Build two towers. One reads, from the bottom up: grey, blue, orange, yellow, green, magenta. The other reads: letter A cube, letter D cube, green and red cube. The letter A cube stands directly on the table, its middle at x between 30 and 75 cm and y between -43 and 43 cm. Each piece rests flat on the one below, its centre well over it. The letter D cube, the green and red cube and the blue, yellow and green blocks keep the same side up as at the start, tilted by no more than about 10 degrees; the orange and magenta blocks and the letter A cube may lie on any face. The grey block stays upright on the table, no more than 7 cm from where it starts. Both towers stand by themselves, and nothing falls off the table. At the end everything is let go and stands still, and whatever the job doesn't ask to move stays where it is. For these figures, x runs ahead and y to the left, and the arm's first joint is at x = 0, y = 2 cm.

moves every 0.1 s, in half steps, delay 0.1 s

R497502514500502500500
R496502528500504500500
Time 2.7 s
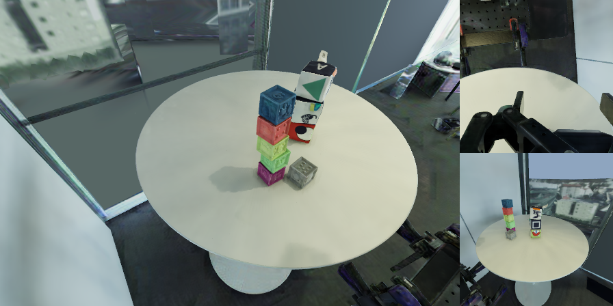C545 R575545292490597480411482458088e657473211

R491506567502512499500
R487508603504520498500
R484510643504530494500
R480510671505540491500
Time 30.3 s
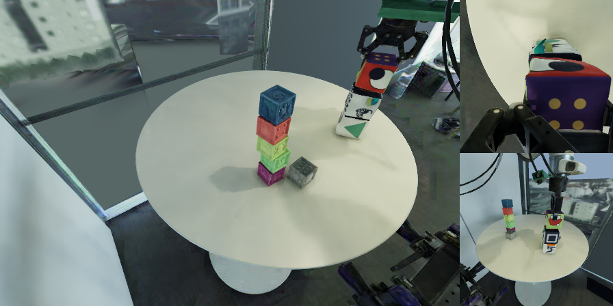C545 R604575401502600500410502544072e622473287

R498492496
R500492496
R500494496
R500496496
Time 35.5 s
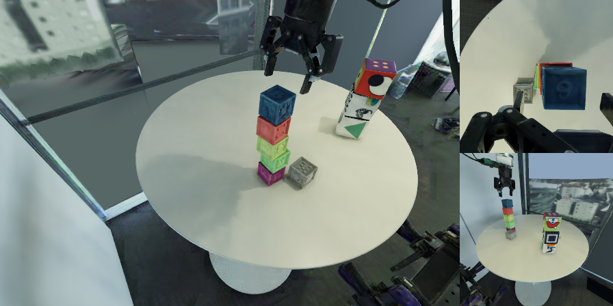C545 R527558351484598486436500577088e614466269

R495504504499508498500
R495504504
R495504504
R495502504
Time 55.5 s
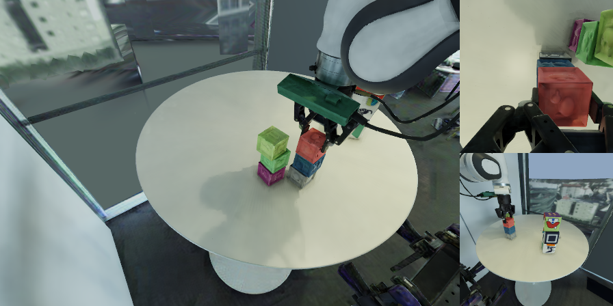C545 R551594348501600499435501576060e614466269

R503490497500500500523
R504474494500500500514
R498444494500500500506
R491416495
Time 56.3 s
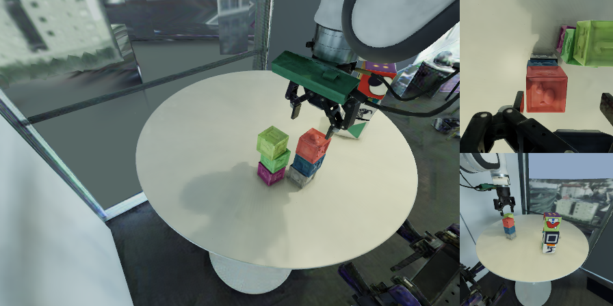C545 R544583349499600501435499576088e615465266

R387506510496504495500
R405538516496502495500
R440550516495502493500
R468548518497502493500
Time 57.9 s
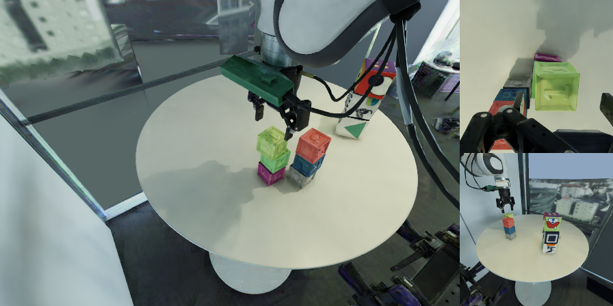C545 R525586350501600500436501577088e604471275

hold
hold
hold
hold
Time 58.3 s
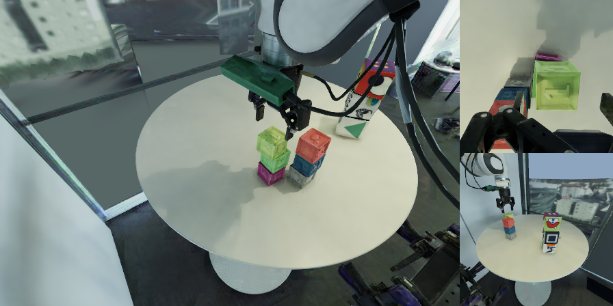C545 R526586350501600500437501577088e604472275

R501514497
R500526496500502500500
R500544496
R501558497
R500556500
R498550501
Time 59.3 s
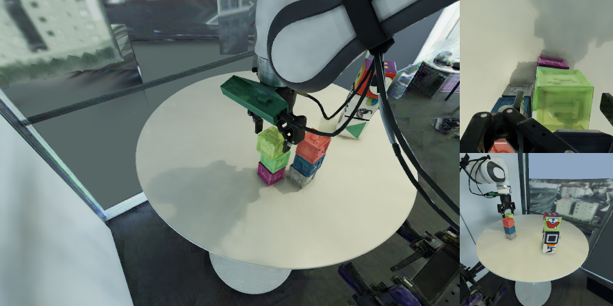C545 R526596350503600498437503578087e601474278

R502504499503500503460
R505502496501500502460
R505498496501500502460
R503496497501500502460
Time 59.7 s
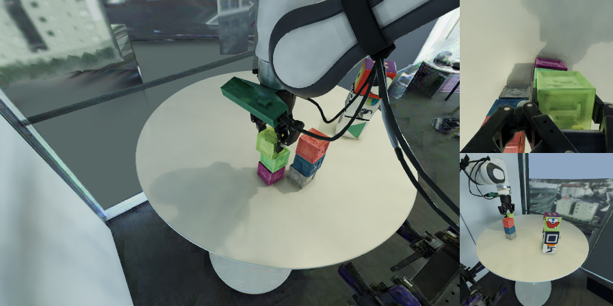C545 R525597350501600499437501578054e601474278

R503496497500500500460
R504498498500500500460
R504484498500500500460
R502470499500500500460
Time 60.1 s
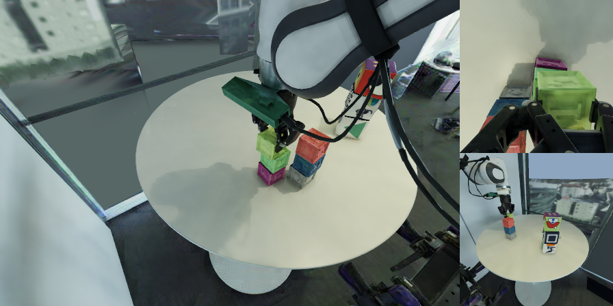C545 R525597350501600500437501578049e602474278

R502438499
R503410497
R508372494
R509342496
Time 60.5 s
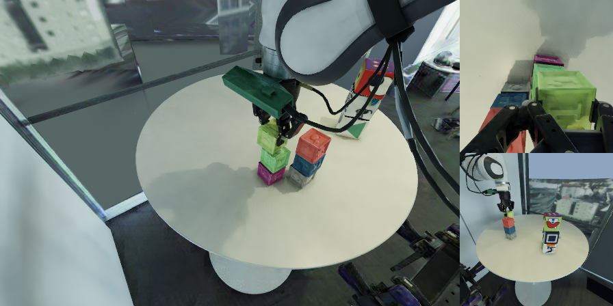C545 R526589350500600501437499578049e604472275

R516336496496498500490
R522342495
R534380492494496500490
R542412491494494500490
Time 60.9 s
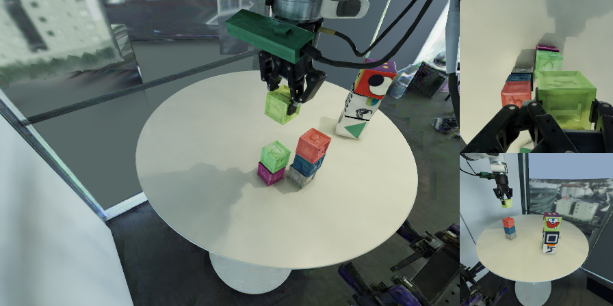C545 R529566350501600502438498578049e611467267

R557472491493494499490
R570516490493494499490
R583562487491494499490
R589588485494494502490
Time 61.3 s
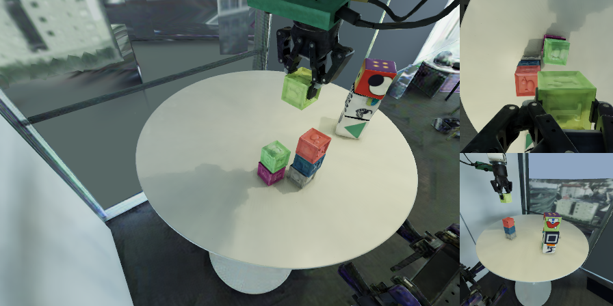C545 R536559350501600502438499578049e616464263

R574590486495494504490
R559584486497494503490
R534560488498494505490
R516542491498494505490
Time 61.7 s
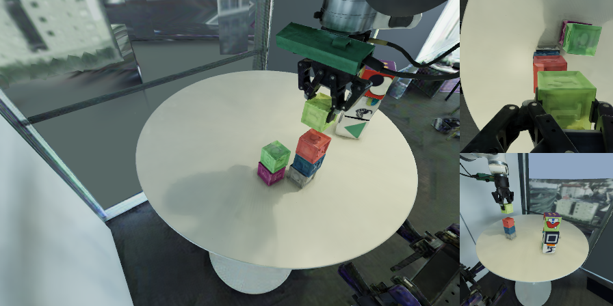C545 R549574348503600500437502578049e619464262

R503518497498496505490
R497504499498496505490
R494496502498496505490
R493494505498496505490
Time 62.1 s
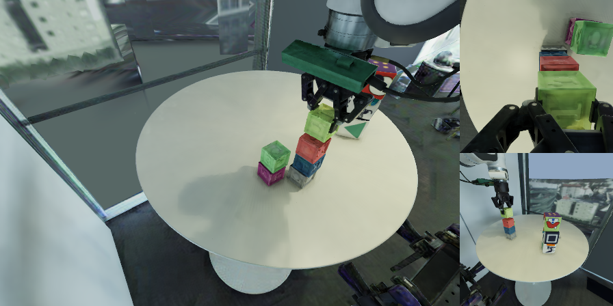C545 R551579347503600500437502578049e619463262

R495494504498496505490
R495496504498496505490
R495496504
R497498503
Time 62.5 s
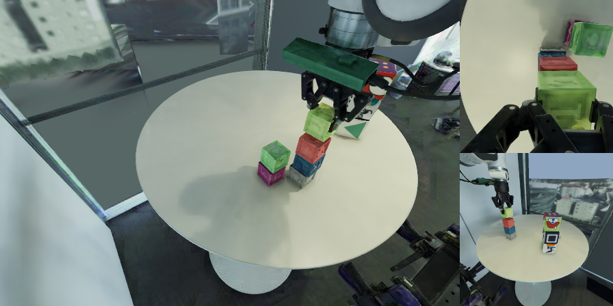C545 R551578347501600500436501577049e619463262

R496498502
hold
hold
hold
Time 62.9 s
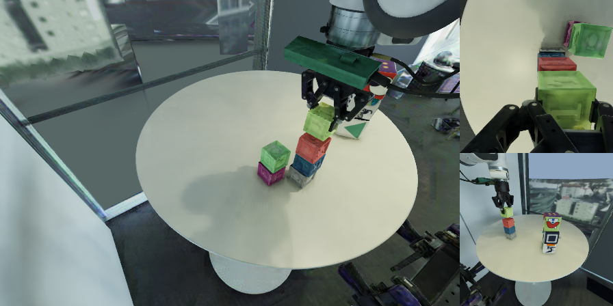C545 R551578347500600499435501576049e620463262

R496510500
R496520500
R496528500
R495536498499498498490
R495532498
R495526498
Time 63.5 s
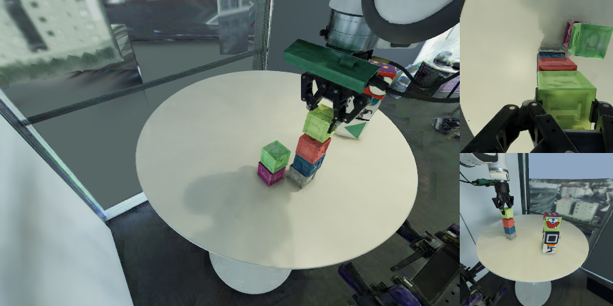C545 R551580347500600500435500576049e619464262

R495520498
R495514498
R495512498
R495512498
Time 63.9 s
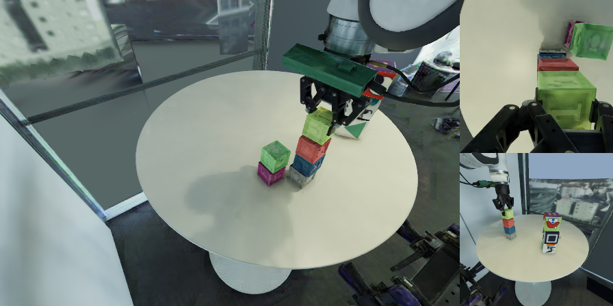C545 R551581347500600499435501576049e619464263

R496516500500500500539
R497516499500500500539
R498512501500500500539
R500506500500500500532
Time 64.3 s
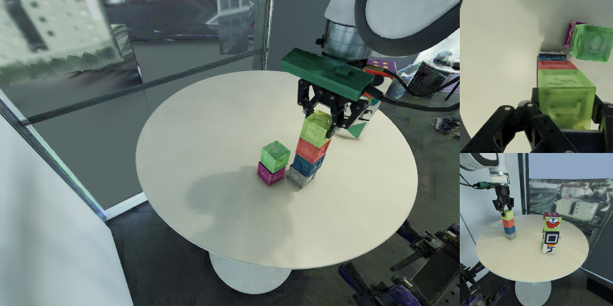C545 R550583347500600499435501576061e618464264

R501488497500500500523
R502472495500500500514
R502440495499500498505
R502408495
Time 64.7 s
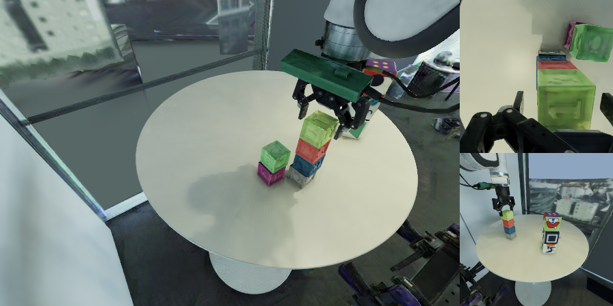C545 R550583348500600500435500576088e618464263

R496366495502502495500
R488338498505504491500
R476324499508506488500
R465322504510510483500
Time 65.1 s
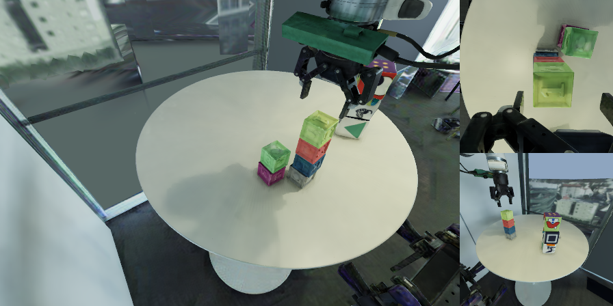C545 R548566348500600501434500575088e621463259

R458342509512512482500
R454362515511512480500
R456398518509512481500
R455426523508512482500
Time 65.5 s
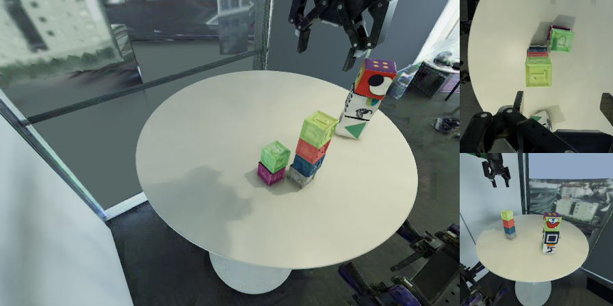C545 R542545347504600506435498576088e622462256

R457482527506512482500
R460524528506512482500
R466582527509514481500
R473620524510516478500
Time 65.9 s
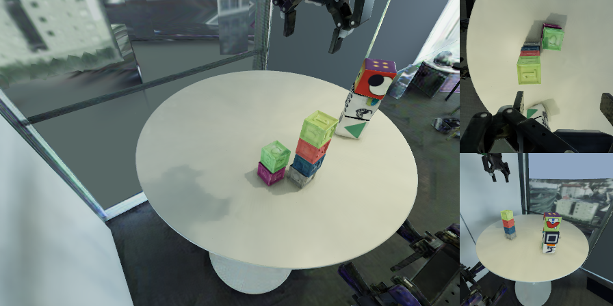C545 R534539349510599509437499578088e616464261

R476648521515516479500
R484664518517514478500
R492670512518514480500
R496670510518512480500
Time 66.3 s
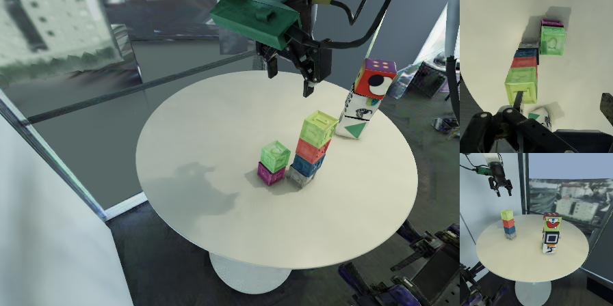C545 R530562350521597513441502581088e608468268

R500656511515512483500
R503644512514510486500
R504618514513510490500
R504598516512508493500
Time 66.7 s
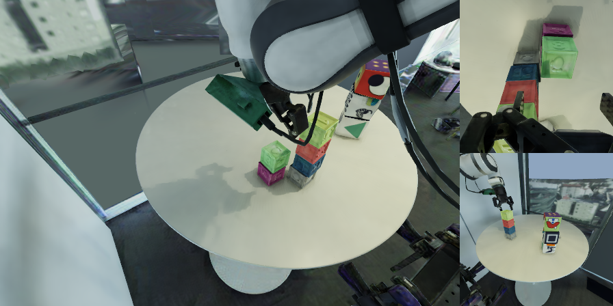C545 R529587350529594516444503583088e599474275

R504566516511506495500
R504544516509504496500
R504518514509504496500
R504502514507504497500
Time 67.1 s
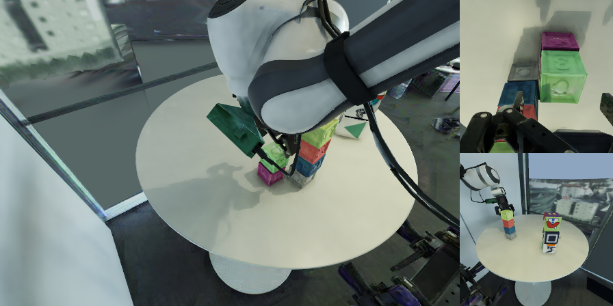C545 R529599350531594517445503584088e595478278

R504494514508504499500
R504492514508504499500
R504492514508504499500
R505492513508504499500
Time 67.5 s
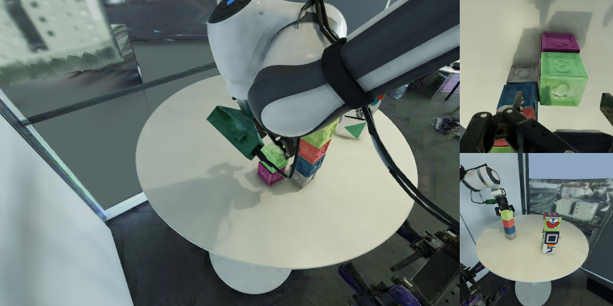C545 R529600350531594517445503584088e594478279

R502492510507504497500
R502494506
R502494504
R501496502
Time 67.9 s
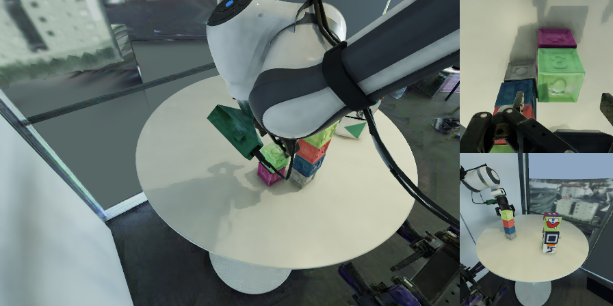C545 R530600352532593519447501585088e594478279

R501496502
hold
hold
hold
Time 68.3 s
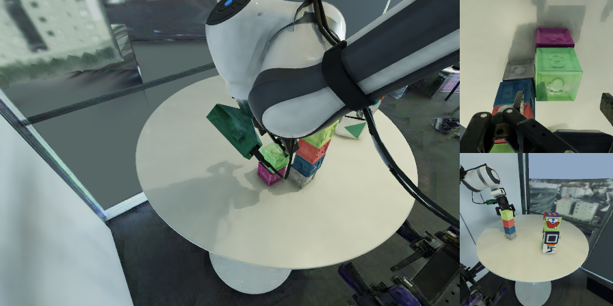C545 R530599352532593520447500585088e594478278

hold
hold
hold
hold
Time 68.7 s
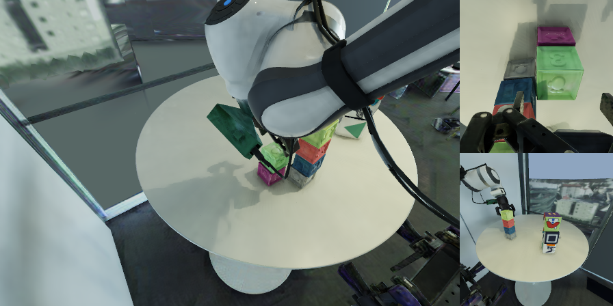C545 R530599352533592520447500585088e594478278

hold
R499516498
R500530496
R500550496
R499564498
R496564502
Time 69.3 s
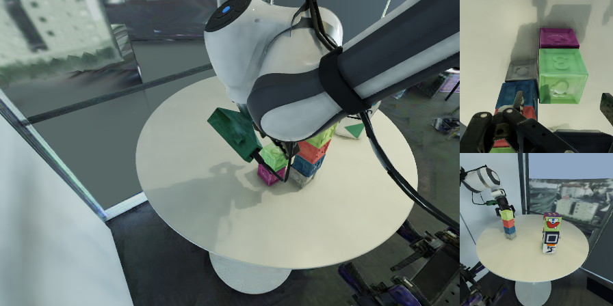C545 R530602351534592519447502585088e593479279

R496556502
R495538504
R495522504
R493510505502500506460
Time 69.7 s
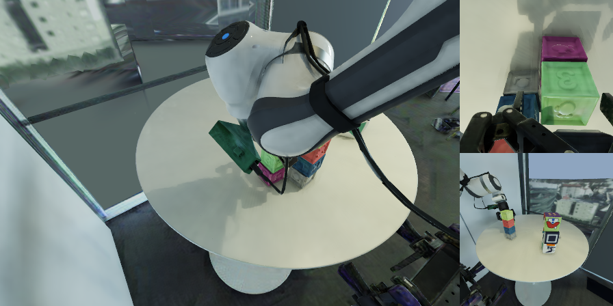C545 R531609351535592519447503585088e590482281

R493506505502500506460
R493506503502500506460
R494506502502500506460
R496506502502500504460
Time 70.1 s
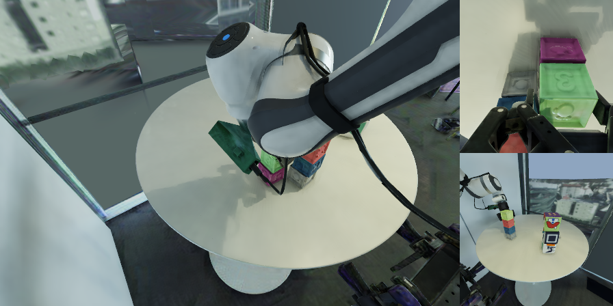C545 R530609351534592519447502585062e590482281

R500506500501500502460
R502508499501500502460
R502508499501500502460
R500494500499500503460
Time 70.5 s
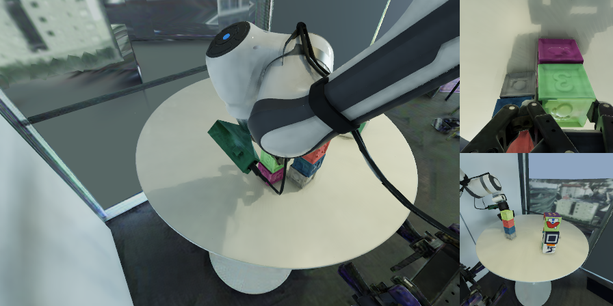C545 R530609351533592520447501585050e590482281

R500480500499500503460
R487450501
R477422503
R468374502498498501490
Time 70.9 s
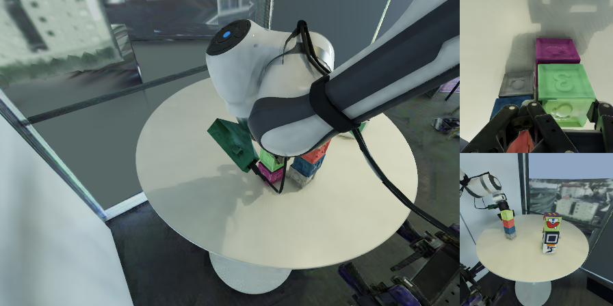C545 R529607352532592520447500585050e591481280

R466338497497494497490
R474314489495490498490
R485304485492486497490
R507316480490486498490
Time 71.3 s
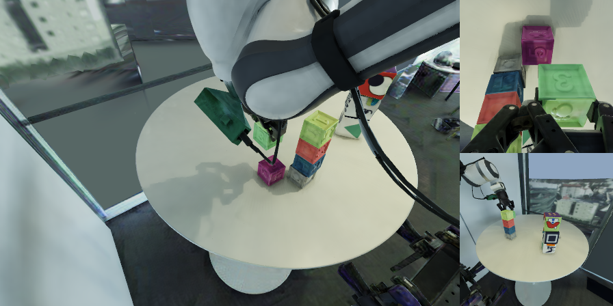C545 R524587355531592524446496584049e594477276

R523332477488486498490
R555372471488486498490
R584404467488486498490
R618448462490486498490
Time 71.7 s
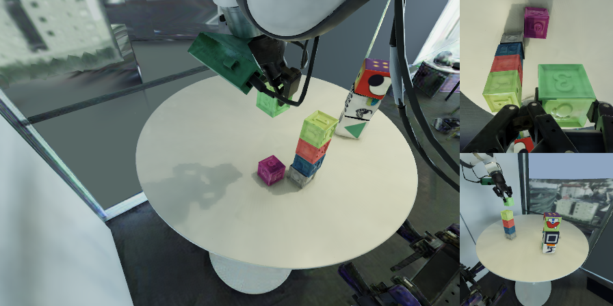C545 R525565355530592526441496581050e600472271

R646478456490488496490
R639506455490488498490
R623522457492490501490
R584528463493490503490
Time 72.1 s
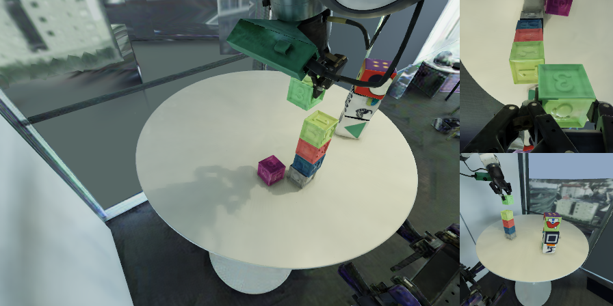C545 R540560353531592526438499579049e611466264

R555530471494492502490
R529518477496492502490
R517506484496494500490
R512496488496494500490
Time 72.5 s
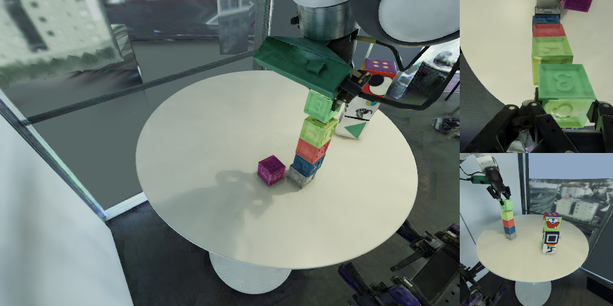C545 R550566349530592525437499577049e617463259

R510490494
R508488494
R508488494
R508490492
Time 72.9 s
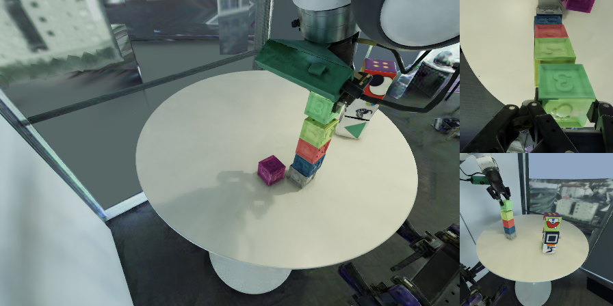C545 R550566349529592525436500577049e617463259

R508492492
R504496490
R501500491
R500502494
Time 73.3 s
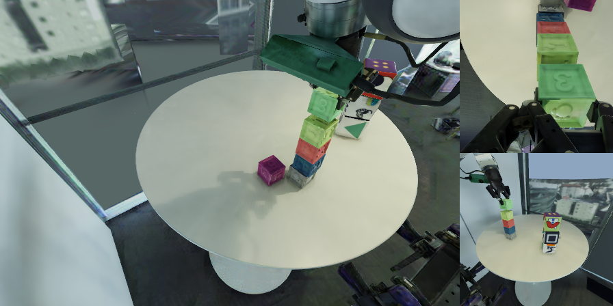C545 R551564349529593525435500576049e619463258

R498502496
hold
hold
hold
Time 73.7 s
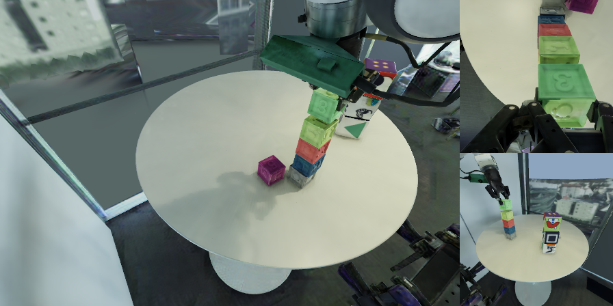C545 R551564348529593524435501576049e619463258

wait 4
R496508502
R496514502
R496518502
R496524502
R494520502
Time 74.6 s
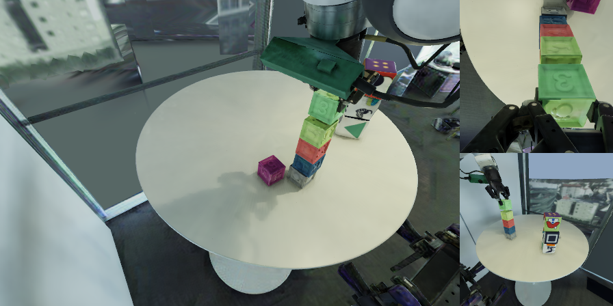C545 R552565348529593523435501576049e619463258

R494516502
R494512502
R495510504
R495508504
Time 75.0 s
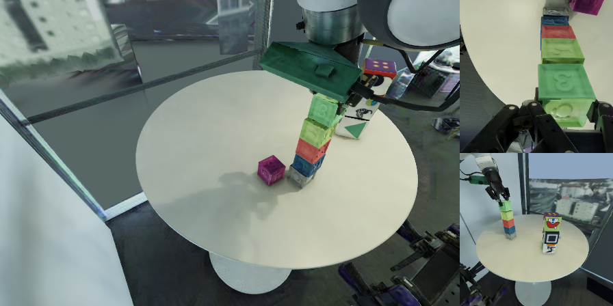C545 R552566347530593523435502576049e618463258

R495508504
R495512504503500503539
R495514504503500503539
R497512503503500501539
R499508503503500501531
